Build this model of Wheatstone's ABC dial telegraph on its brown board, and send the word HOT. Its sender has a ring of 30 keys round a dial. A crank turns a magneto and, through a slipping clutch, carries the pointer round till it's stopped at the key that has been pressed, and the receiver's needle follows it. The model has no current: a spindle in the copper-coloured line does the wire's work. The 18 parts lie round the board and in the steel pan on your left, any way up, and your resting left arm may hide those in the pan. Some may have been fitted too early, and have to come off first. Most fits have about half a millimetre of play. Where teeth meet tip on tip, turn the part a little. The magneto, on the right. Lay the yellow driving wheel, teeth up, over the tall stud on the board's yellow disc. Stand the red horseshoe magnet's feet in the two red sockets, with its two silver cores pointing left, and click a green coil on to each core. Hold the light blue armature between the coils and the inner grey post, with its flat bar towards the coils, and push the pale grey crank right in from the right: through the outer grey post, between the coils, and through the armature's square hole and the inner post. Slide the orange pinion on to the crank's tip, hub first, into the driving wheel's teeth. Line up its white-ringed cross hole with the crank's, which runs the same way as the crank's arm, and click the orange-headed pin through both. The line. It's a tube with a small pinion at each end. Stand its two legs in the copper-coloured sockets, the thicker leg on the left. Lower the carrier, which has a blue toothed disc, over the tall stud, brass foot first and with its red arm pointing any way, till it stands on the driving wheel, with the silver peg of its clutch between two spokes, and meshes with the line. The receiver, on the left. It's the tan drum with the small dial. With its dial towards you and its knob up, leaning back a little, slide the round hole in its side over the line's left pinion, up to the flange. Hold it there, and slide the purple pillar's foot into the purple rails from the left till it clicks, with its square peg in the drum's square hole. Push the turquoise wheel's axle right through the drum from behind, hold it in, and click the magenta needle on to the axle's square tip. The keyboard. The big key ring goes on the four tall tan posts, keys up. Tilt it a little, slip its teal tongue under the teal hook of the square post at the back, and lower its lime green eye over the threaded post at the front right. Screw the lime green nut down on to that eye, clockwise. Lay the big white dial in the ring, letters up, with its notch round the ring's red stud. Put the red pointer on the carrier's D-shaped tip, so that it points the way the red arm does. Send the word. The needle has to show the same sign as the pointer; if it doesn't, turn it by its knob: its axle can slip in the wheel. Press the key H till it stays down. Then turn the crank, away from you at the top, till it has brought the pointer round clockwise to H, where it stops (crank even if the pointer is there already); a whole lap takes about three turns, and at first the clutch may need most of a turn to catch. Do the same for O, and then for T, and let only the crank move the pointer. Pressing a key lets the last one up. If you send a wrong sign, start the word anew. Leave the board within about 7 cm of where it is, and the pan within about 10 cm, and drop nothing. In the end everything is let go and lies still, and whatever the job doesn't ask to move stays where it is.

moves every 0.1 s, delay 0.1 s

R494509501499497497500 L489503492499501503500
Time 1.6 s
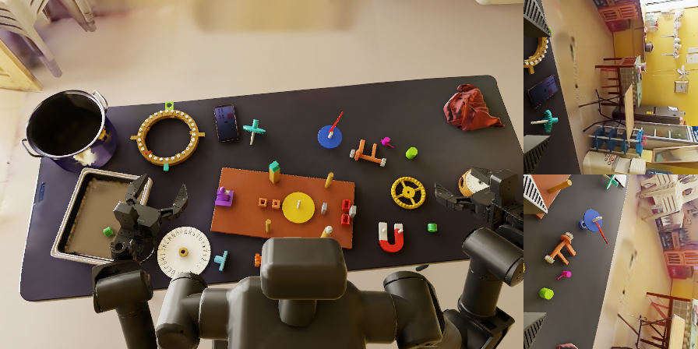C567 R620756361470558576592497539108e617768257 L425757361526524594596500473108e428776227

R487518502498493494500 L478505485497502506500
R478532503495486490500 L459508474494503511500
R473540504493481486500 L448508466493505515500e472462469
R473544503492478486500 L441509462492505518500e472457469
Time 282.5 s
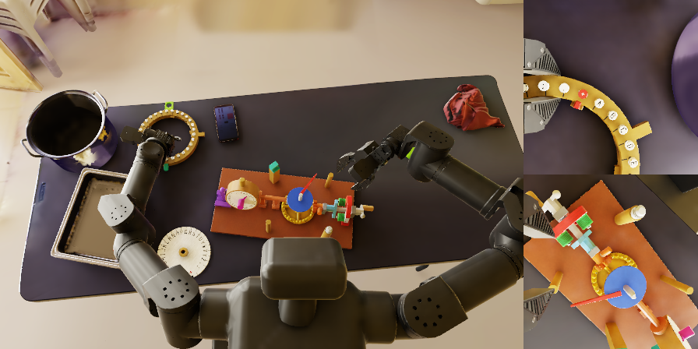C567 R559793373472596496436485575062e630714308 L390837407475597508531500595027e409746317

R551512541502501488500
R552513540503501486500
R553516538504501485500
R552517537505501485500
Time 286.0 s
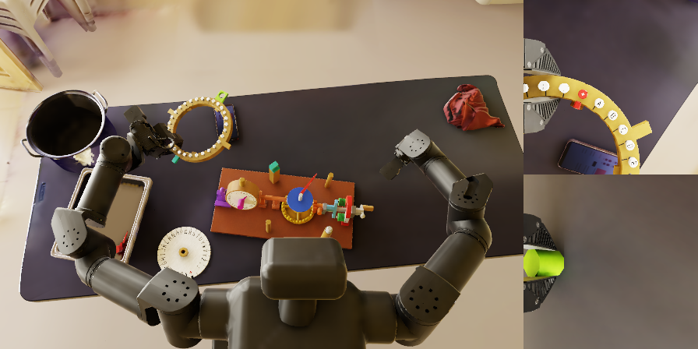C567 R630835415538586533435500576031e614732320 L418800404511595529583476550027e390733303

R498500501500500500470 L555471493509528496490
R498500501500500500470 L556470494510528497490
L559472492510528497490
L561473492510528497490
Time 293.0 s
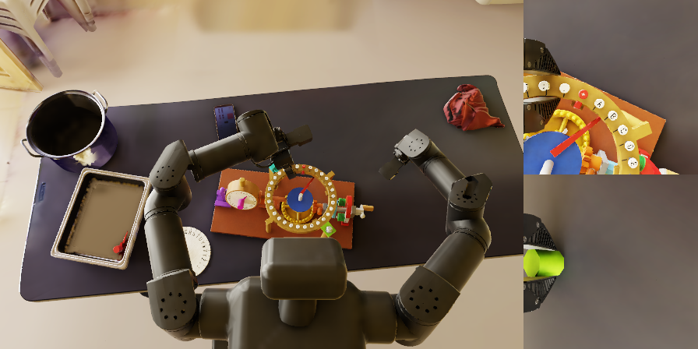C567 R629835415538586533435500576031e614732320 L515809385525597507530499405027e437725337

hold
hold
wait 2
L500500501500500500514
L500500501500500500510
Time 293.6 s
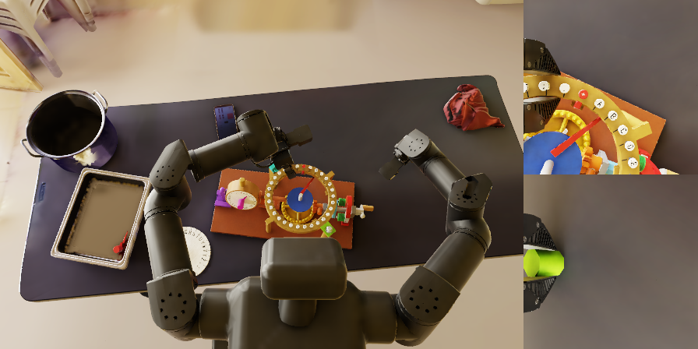C567 R629835415538586533435500576031e614732320 L515809385525597507530499404027e437725337

L500500500500500500508
hold
hold
hold
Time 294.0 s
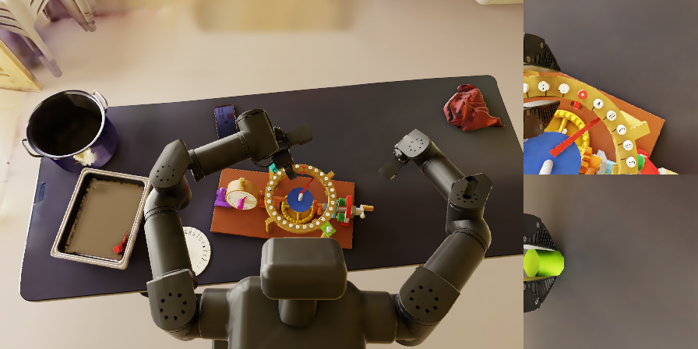C567 R629835415538586533435500576031e614732320 L515809386525597507530499404035e437724337

hold
L497490499
L496478499
R500489500 L494464501502503500500
R500478500 L493459499502506501500
R496465498499495501490 L483459493504519504526
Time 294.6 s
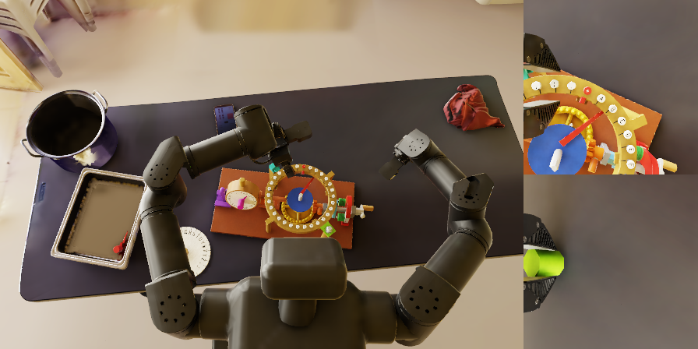C567 R629833415538587532435501576031e615730319 L513800384524597506527499404035e434719337

R491459493497490502490 L474460486506530507526
R478459482496485503490 L466474482506531508519
R466462472496481503490 L466487481505530507507
R459467466497479503490 L464497478504529507500
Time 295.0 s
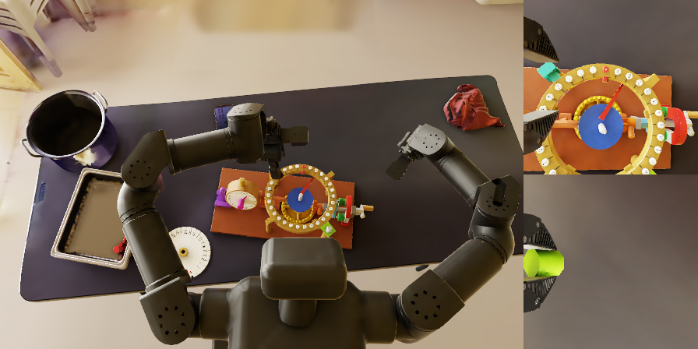C567 R622819408531590533423503564031e624722313 L503786378519598504486507401060e425703333

R458469465497480503490 L465500477503529506500
R457472463497480502490 L465503476502529506500
R456474463499480502490e515496473 L464506476502529506500
R456476462499481503490e513498474 L465508475501529506500e473505485
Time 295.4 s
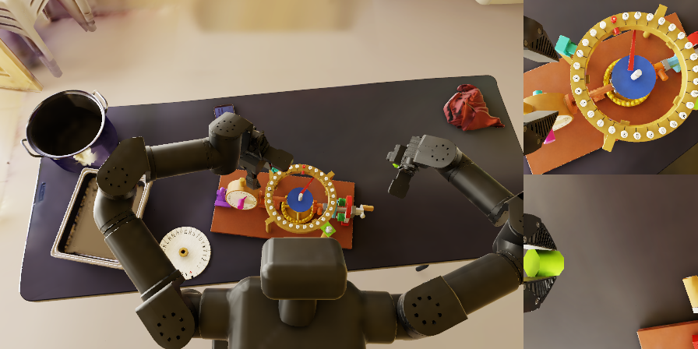C567 R605807392517592535408503539031e633716302 L489787369511599502445508417060e413698327

R456479460499481503490 L464510475500528506500e475509485
R456480460500480502490 L466512474499528504500
R456480461500480501490 L465513475499529505500
R455481461501481501490 L464513476499529505500
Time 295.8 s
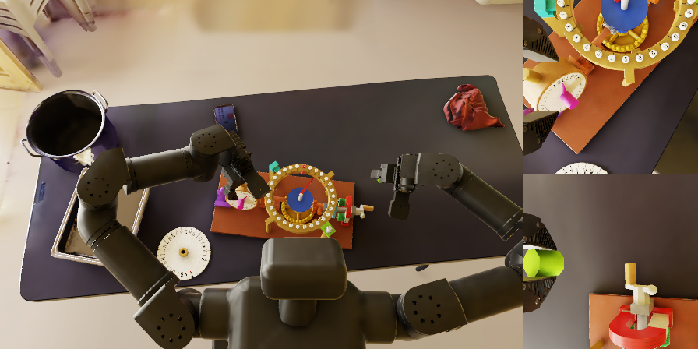C567 R587799375504593536401500511031e638714294 L475791358504600500414503448060e404700321

R454482461502480502490 L465514476498529505500
R455484459503480502490 L465516476497528504500
R455484460503480502490 L465516477497528504500e487514490
R453487459504479502490 L465517477497528504500e488516491
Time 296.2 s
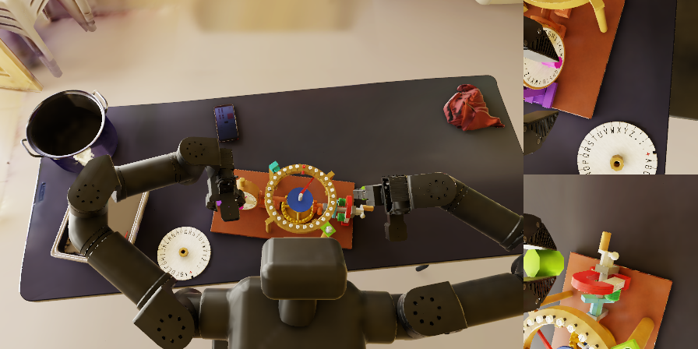C567 R568793358491592538402498483031e639713289 L461797348496600497401496490060e399702316

R453488460505478501490 L467519476496528503500
R454493458505477501490 L467519477496529503500
R454497460506477502490 L467520477495529504500
R467509469506481501490e498511503 L468520476494528504500
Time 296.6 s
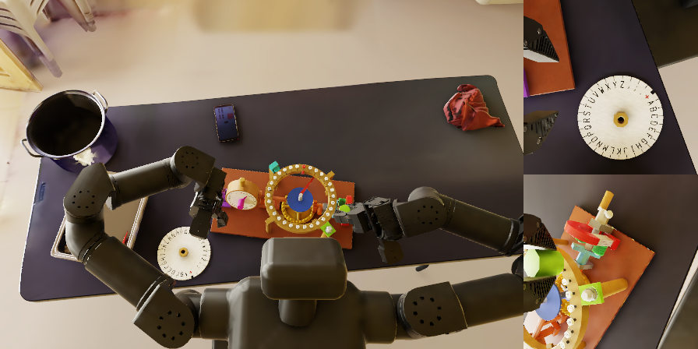C567 R550789342477589540412498453031e639713289 L447805338489599495406492534060e395707314

R478518478505485501490e499514501 L469520476494528503500e496517497
R490522486501492501490 L470521477493528503500e496519497
R497521492499497500490 L473522478492528502500
R500512497 L477521480492528502500
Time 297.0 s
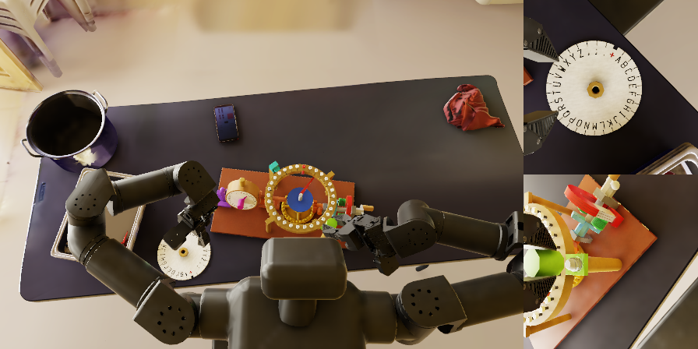C567 R542795335469586541421501438031e639717290 L433814329482598493429492570060e394713313

R499504497 L480520481492527502500
L488514488494520501500
L495509492495513500500
L499504498498507500500e503497504
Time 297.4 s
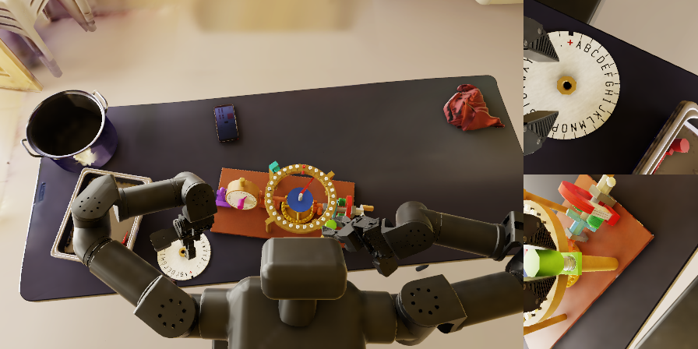C567 R542797334469586540422501438031e639718291 L426821323476597490457499590060e394719313

L501501499e503493504
L499499502
hold
hold
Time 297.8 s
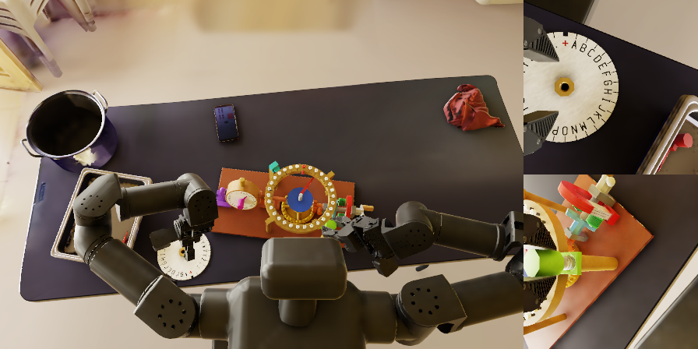C567 R542797334469586540422501438031e639718291 L426822322476597490461500592060e395719314

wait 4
R500502500
R500503501
R500504501
R501504501
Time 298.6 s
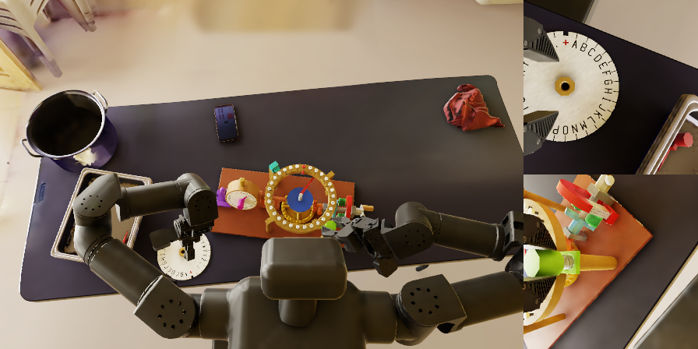C567 R542798334469586540422501438031e639718291 L426822322476597490461500592060e395719314

R501503500
R501503501
R501504501
R501504501
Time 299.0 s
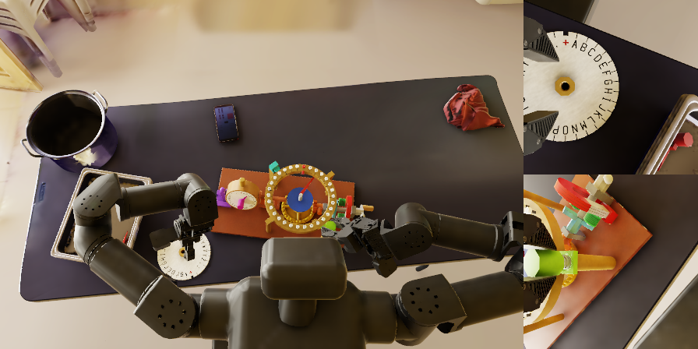C567 R542799334469586540422501438031e639718291 L426822322476597490461500592060e395719314

R500503501
R500503501
R500504501
R500504501
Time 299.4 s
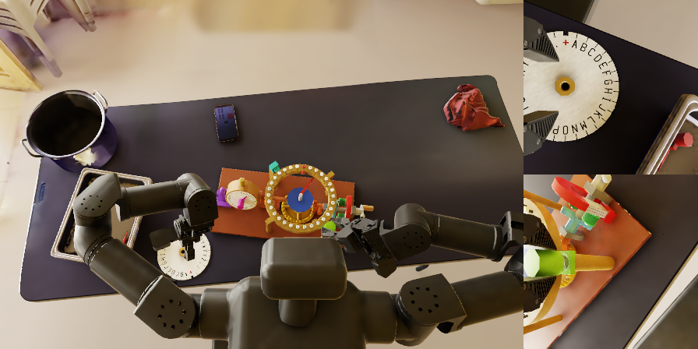C567 R542800334469586540422501438031e638719291 L426822322476597490461500592060e395719314

R500500500
hold
hold
hold
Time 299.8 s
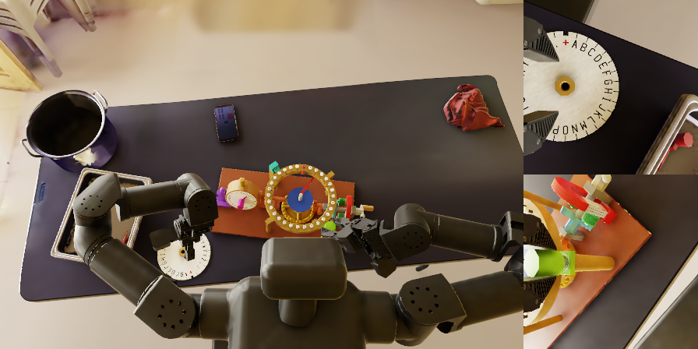C567 R542800334469586540422501438031e638719291 L426822322476597490461500592060e395719314

hold
R501500501500500500516
R501500501501500500516
R501500501501500500514
R500500500500500500506
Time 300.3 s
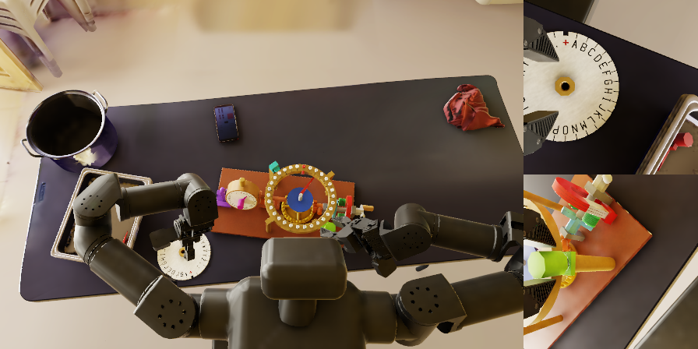C567 R542800334469586540422501438041e639719291 L426822322476597490461500592060e395719314

hold
hold
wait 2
R501499500497500497500
R501498500493500494500
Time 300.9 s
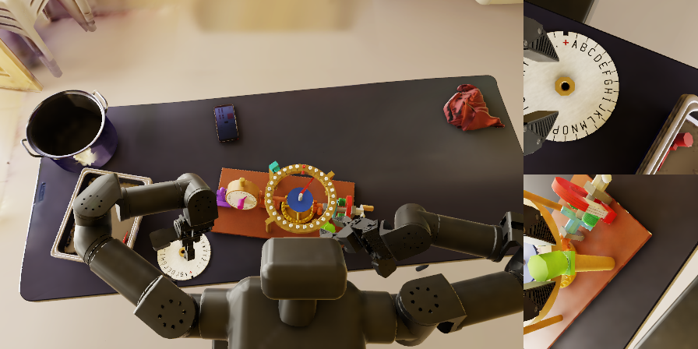C567 R542800334470587539422501438045e637719293 L426822322476597490461500592060e395719314

R500495503484500488513
R501493504476500481513
R498491509479495482510
R498493508482492485500
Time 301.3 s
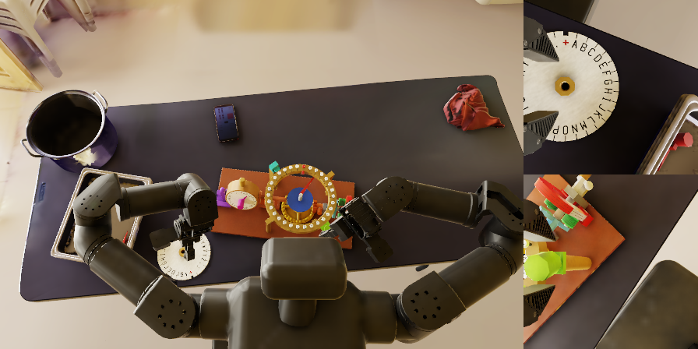C567 R544799332490599513422500437055e626719311 L426822322476597490461500592060e395719314

R500497505490484490500
R500499505498475497500
R500500502500472500500e481507514
R498499502500472500500e481509513
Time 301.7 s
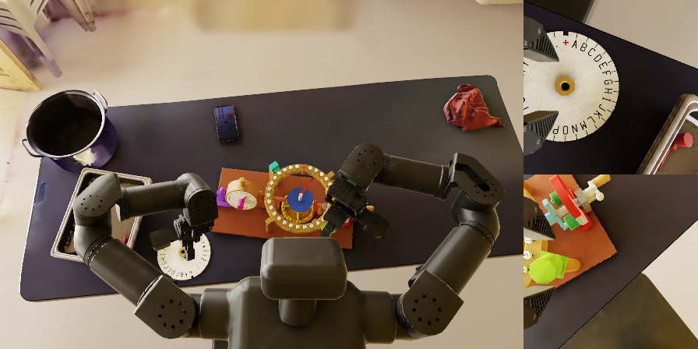C567 R544798333501600501443501418057e612716325 L426822322476597490461500592060e395719314

R497500500499473500500
R497500500500473500500
R497500500500479501500
R500496503502482500500e494465505
